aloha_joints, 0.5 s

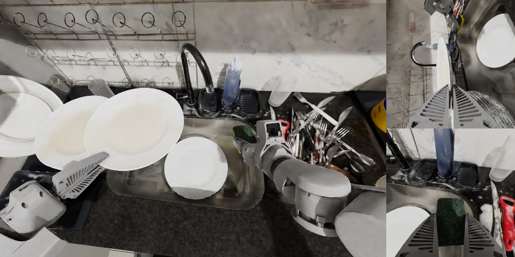R joints -57 -48 -23 -100 76 -61 -28, 673 -270 192, 66 11 -75, 18 -98 0, 63. L joints 114 50 -4 -147 48 13 -31, 515 130 345, 86 -41 -32, -28 14 -95, 5. Camera 406 -132 717, 49 9 -87, 9 -99 -6
[1.997, 0.869, -0.065, -2.564, 0.837, 0.233, -0.548, 0.04, -0.996, -0.843, -0.400, -1.747, 1.324, -1.068, -0.483, 0.53]

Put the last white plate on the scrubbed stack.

[2.185, 0.799, -0.185, -2.623, 0.942, 0.480, -0.563, 0.00, -0.996, -0.843, -0.400, -1.747, 1.324, -1.068, -0.483, 0.50]
